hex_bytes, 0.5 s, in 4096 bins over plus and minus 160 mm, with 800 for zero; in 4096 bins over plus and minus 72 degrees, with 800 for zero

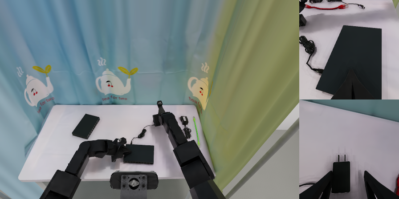R 80 860 714, -20 76 62, 95 0 30, 50. L -84 865 490, 82 54 21, 19 8 -98, 0. Camera 901, 2 70 72, 100 -3 0

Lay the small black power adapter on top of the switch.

7B480687E8008008007BB8028057FF800800800FFF
